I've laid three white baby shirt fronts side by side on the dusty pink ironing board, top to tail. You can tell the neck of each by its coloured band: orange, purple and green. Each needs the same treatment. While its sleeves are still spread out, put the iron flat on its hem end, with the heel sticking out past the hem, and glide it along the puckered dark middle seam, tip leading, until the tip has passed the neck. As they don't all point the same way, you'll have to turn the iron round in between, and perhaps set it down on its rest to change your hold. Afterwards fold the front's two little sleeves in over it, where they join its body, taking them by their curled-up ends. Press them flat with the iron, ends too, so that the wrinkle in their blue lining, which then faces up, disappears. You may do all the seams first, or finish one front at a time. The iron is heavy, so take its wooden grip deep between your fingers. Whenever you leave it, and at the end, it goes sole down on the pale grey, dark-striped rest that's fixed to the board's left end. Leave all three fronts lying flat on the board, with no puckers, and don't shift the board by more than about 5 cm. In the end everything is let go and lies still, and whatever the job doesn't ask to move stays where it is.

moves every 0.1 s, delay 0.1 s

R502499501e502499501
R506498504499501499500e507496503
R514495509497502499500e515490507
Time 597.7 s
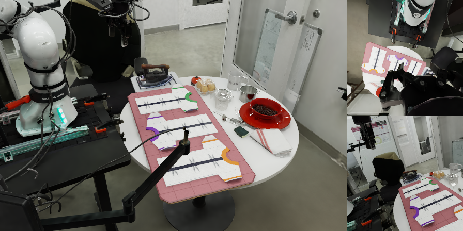C536 R448606512486599503438489578089e354513457

R524492516496503498500e527484513
R535489525494505497500e539478520
R544489534492506496500e552474527
R551491544490506495500e563472535
R556495554490506495500e573473544
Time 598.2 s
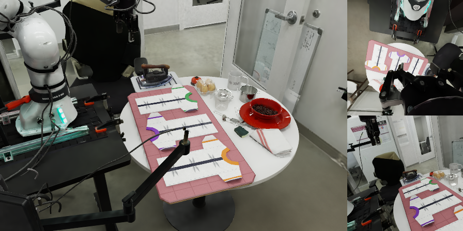C536 R458603520491600499442495581089e363509463

R560501566490506495500e580476552
R561508578491507495500e586482560
R561517589491507494500e590490568
R557527600493507494500e591500574
R551537609494506495500e590511579
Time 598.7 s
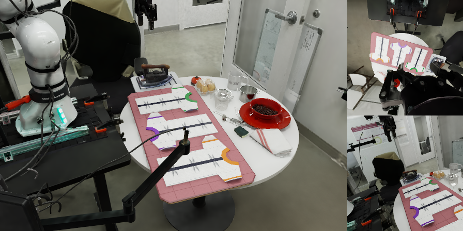C536 R476605547500600491447507585089e387504480

R543547615496506496500e587522582
R535556619498507496500e582534584
R525564621500507497500e575544584
R518548586500506498500e553537562
R511552585501506498500e546543560
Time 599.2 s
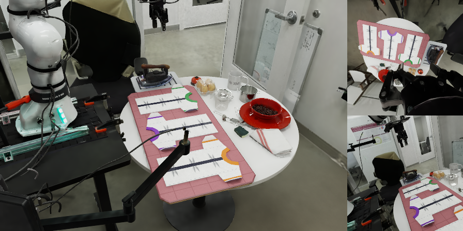C536 R484624587503599490453510588089e412512505

R505556586502507498500e541549558
R497565594504508498500e539558562
R487575596504508500500e536566563
R482579590504509501500e531571561
R481577581504509501500e525572555
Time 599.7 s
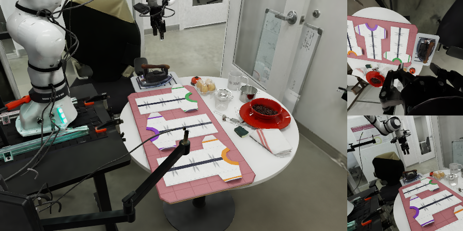C536 R478647617502600495459506591089e425528525

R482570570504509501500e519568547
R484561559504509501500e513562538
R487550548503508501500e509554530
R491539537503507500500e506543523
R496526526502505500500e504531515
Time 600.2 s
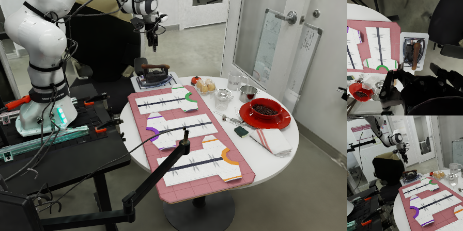C536 R469670636499600499467501594089e430547538

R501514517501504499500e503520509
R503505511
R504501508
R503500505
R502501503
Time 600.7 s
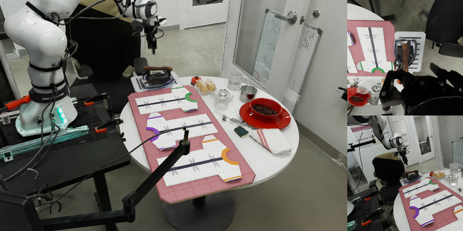C536 R469673640499600500469499595089e430552541

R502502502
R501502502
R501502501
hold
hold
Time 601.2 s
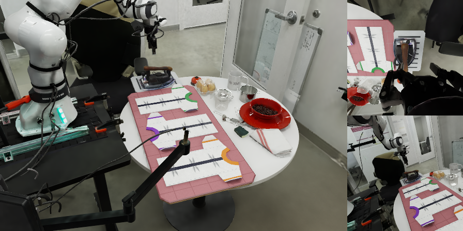C536 R469674641500600501470500595089e431553542

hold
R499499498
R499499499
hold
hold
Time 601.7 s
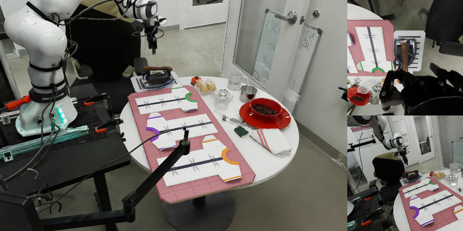C536 R469674641500600500470500595089e431554542

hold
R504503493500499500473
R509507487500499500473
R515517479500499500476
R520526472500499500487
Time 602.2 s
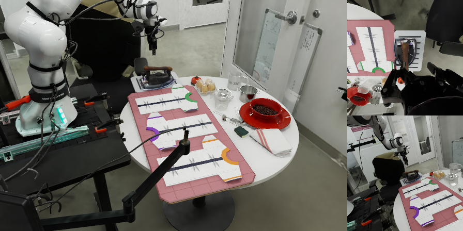C536 R471675639500600499471501596066e431555542

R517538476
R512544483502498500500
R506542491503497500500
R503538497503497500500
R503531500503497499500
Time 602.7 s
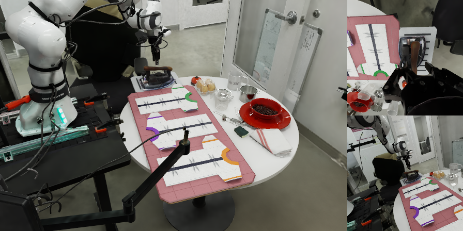C536 R474689632499600497472503596062e435560541

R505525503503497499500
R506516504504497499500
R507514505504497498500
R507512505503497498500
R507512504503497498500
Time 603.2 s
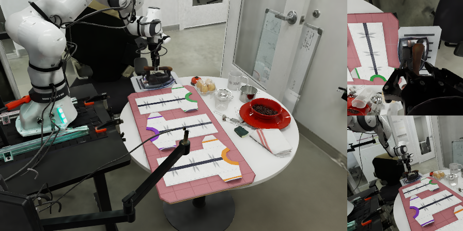C536 R473695632498600497472502596062e436564542

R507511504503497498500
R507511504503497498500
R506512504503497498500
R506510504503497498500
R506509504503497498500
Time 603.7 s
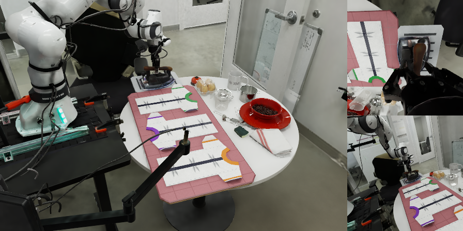C536 R473698632498600498472502596062e436566543

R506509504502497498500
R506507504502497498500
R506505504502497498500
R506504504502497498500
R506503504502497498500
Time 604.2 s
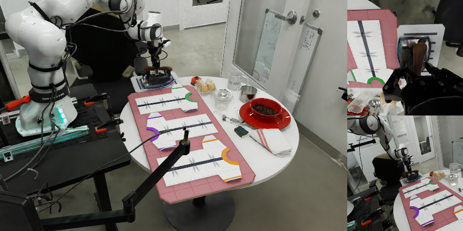C536 R474700632499600498472502596062e436568543

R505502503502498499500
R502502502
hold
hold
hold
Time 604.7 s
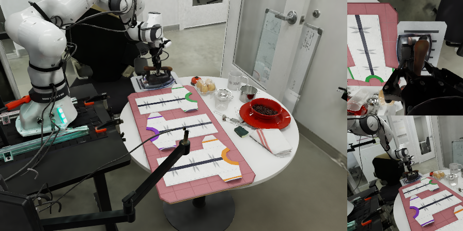C536 R475701633500600499469501595062e436569543

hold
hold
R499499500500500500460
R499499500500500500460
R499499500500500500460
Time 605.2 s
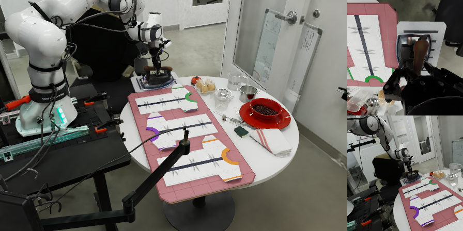C536 R475701633500600500470500595049e436569543

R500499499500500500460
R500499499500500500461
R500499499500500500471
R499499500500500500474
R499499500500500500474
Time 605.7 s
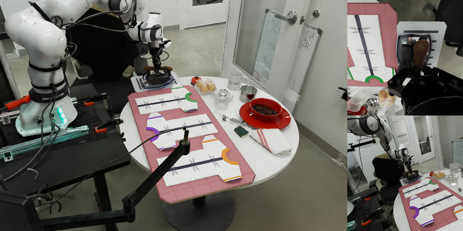C536 R475701633500600500470500595027e435568543

R499499500500500500473
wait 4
R499498500
R499497500
R499491500
R499486500
R499475500
R499465500
R499454500
R500443500
R501444501
R503446503
R504451503
R504456502
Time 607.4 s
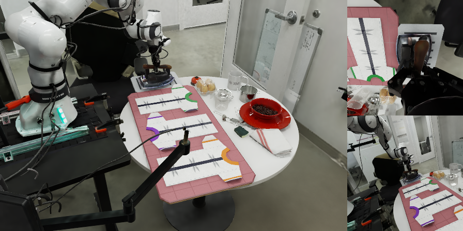C536 R474697632500600499469500595027e435565543

R503459502
R504460502
R505460503
R506464505
R506471506
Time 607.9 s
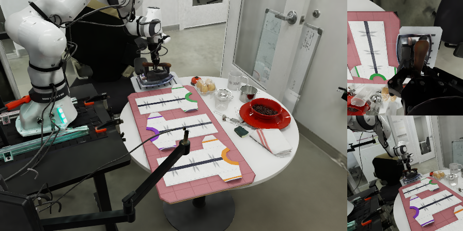C536 R474691631499600498469502595027e435561542

R505481505
R503493503
R501502501
R500507501
R500507502
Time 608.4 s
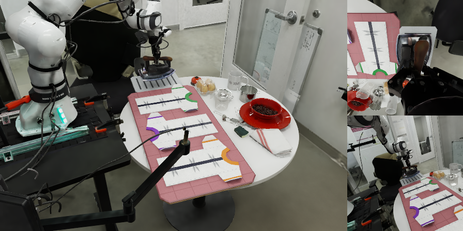C536 R475685632500600499470501595027e435557540

R502505504
R503503506
R504502506
R504502507
R504501507
R503501506
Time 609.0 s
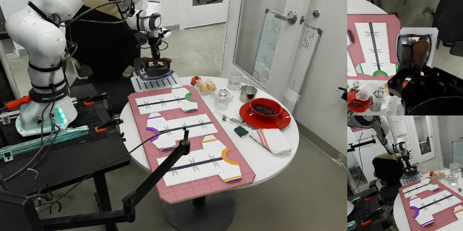C536 R474686632499600499470501595027e435557540

R502501505
R501501503
R500501502
hold
hold
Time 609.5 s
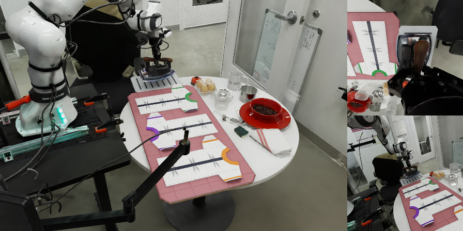C536 R475687633500600499470500595027e435558540

hold
R499495498
R499490496
R497485485
R495479474
R492478458
R489479444
R487481436
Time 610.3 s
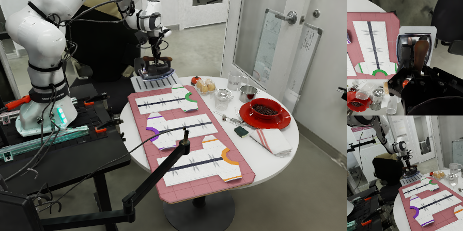C536 R475684629500600501470499595027e435553538

R485484431
R484486430
R483487430499498500490
R486487445
R486487445
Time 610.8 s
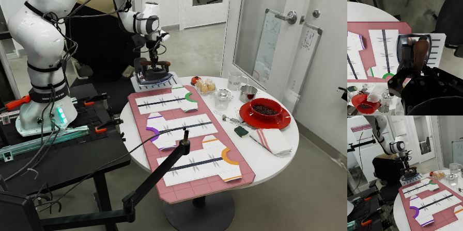C536 R472684611498600500471499596027e435542531

R487486445
R486486441
R489485450
R489486447499498498490
R489487445500498498490
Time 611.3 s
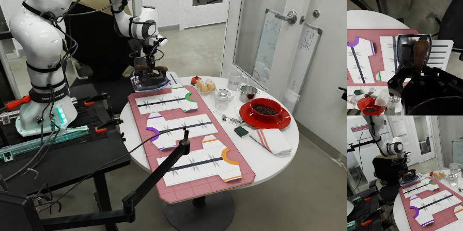C536 R469684597497600500471499596027e435535525

R489488444500498497490
R490488451500498497490
R491490455499498498490
R491491461500498498490
R492492466500498498490
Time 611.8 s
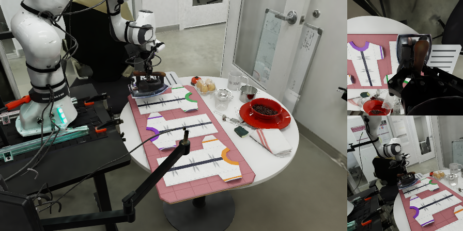C536 R466685584497600500470499595027e434531520

R493493469500498497490
R494492472500498497490
R495491475500498497490
R495491479500498498490
R496492482
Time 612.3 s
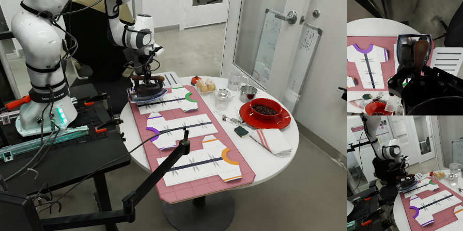C536 R465688578498600500470499595027e435531519

R496493483500498498490
R496495484501498498490
R497494485501498498490
R497494486
R497493488
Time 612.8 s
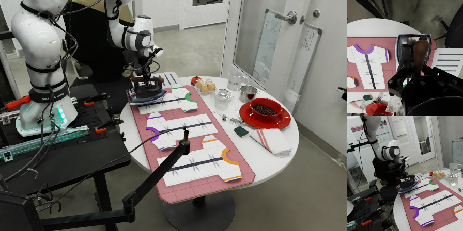C536 R465688577498600500470499595027e435531519

R497493489
R497492489
R496492489
R497492489
R497492491
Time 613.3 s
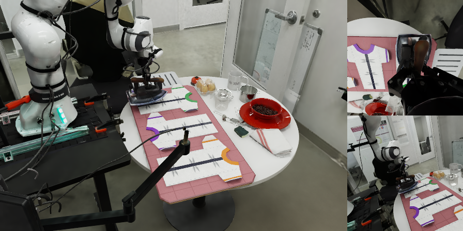C536 R464688575498600501468499595027e435530519

R499492494
R500494498
R500496501
R501499502
R500501503
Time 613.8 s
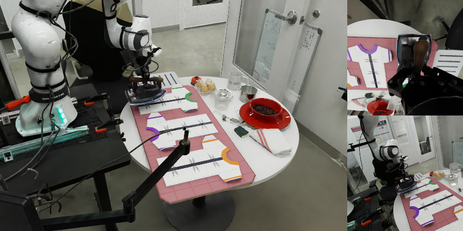C536 R464686573499600501467499595027e433528517

R500503502
R500503502
R500507502
R500512502
R500519502
R500526503
R501532503
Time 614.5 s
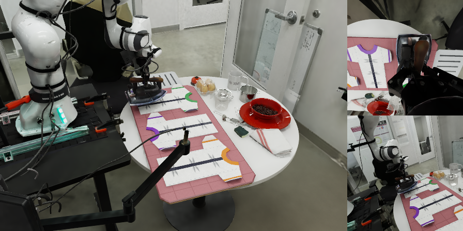C536 R464688573499600501468499595027e434529518

R502536505
R503533506
R504530507
R504527507
R504525506
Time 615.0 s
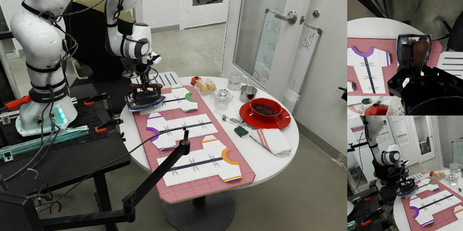C536 R463696572499600501468499595027e437535522

R504524505
R503524504
R502525504
R502525503
R502525502
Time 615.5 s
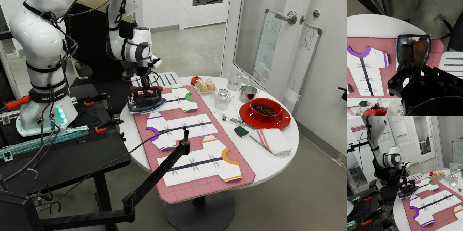C536 R464700573499600501468499595026e438538524

R502524502
R506523503
R510521503
R517520505
R523518506
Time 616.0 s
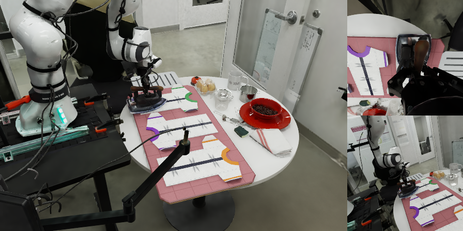C536 R465700574500600501468499595026e438539524

R527517506
R529517505
R528517503497499502490
R527517503497498502490
R524517503497498502490
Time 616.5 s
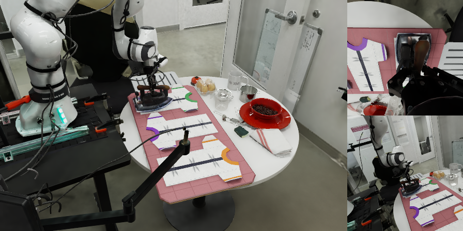C536 R474700577502600502470498595026e441541524

R523517504497498503490
R522517504497498503490
R523517504498498504490
R523517504498498504490
R523517504498498504490
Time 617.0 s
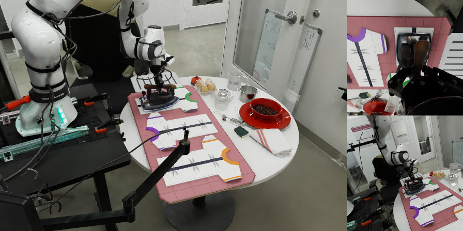C536 R483700579503600502470499595026e444543522

R523517505498498504490
R522517505498498504490
R521517506498499504490
R520517506498499504490
R520517507498499504490
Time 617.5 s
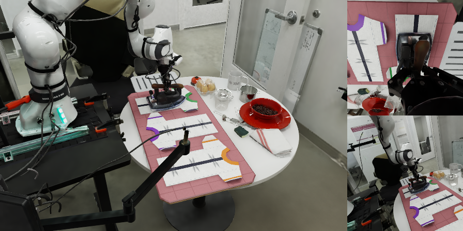C536 R493700581504600502469500595026e447547521

R520517507498499505490
R520518507498499505490
R520518507499499505490
R519518507499499505490
R518518506499499505490
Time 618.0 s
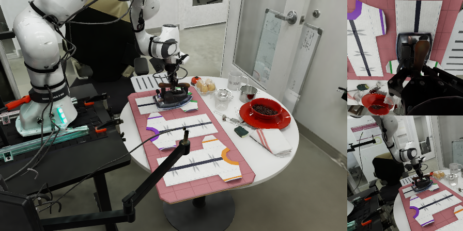C536 R502700583505600501469500595026e450551521

R512518505499499506490
R509518505499499506490
R507518504499499506490
R505518504499499506490
R505518503499499506490
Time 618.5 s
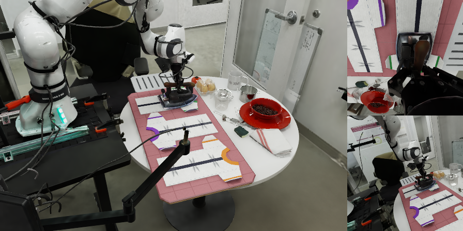C536 R508700585505600501469500595026e452554520

R501518502499499506490
R501518502499499506490
R501518502498499506490
R502518502498499506490
R501518502499499506490
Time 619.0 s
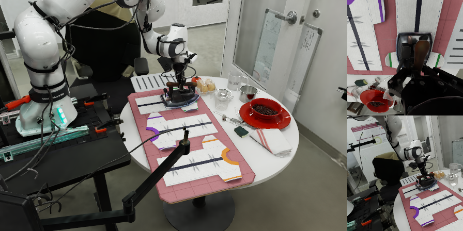C536 R510699585505600501469500595026e452555520

R498518501499499506490
R496518500499499506490
R494518500499499506490
R494518500499499506490
R494518500499499506490
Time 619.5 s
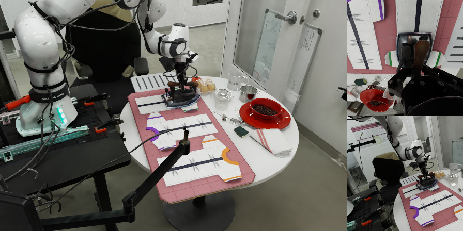C536 R512700586504600501469500595026e453556520

R493518500499499505490
R494517500499499504490
R494517500500499503490
R494517500
R495517500
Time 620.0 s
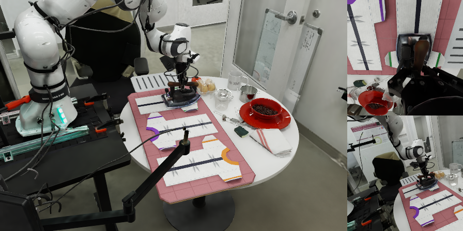C536 R511700586501600500469500595027e453557520

R495517500
R495517500
R495512500
R495508500
R495499500
R495491500
R495480500
R495469500
R495463499500499501490
R497457498499498500490
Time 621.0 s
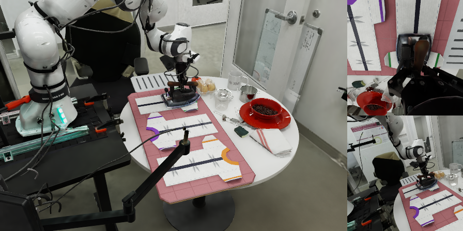C536 R510699587499600501468499595026e453556519

R498457495499490499490
R498459492499482499490
R497462488499476499490
R497465484499474499490
R498467479498472498490
